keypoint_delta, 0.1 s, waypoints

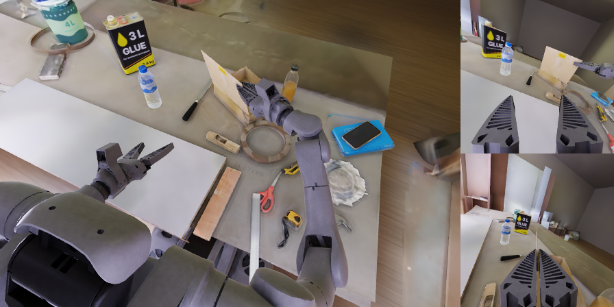R 39 600 693, -54 23 81, 77 -25 59, 3. L -252 693 493, 38 36 85, 90 -34 -26, 119. Camera 836, 0 83 56, 100 -1 0

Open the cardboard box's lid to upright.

R488505489512510505504510499
